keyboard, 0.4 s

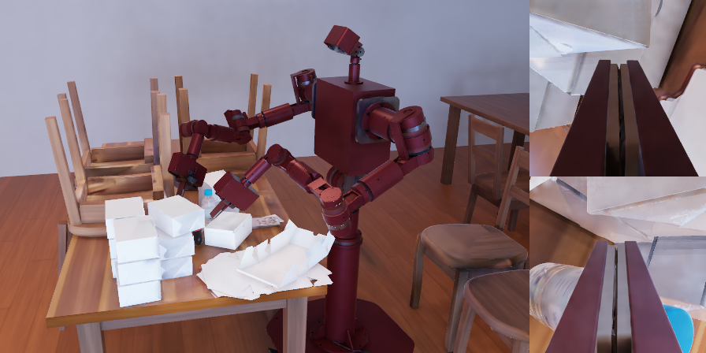R -305 714 1748, -23 73 -65, -58 -64 -50, 0. L -164 708 1583, -70 71 -10, 58 64 51, 0. Camera 903, 0 34 94, 100 0 0

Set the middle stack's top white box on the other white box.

R> a15 f5 s10 i1 e3 j2 L> a15 f10 s8
